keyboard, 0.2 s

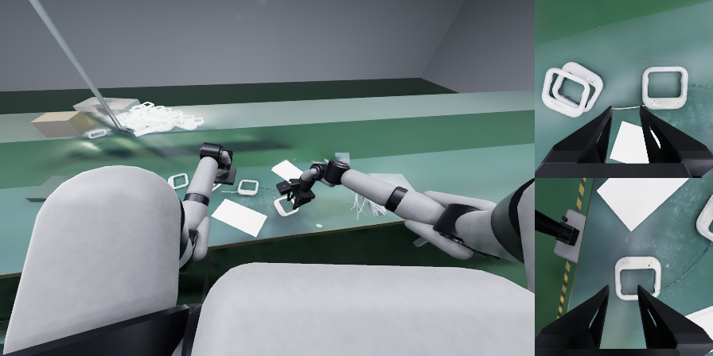R 109 561 405, -33 93 -15, -39 1 92, 43. L -171 555 514, 3 93 36, 99 1 -11, 42. Base. Camera 622, 1 72 70, 100 -1 0

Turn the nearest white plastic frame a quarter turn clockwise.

R> x1 L> x1 B 4 0 -0.1
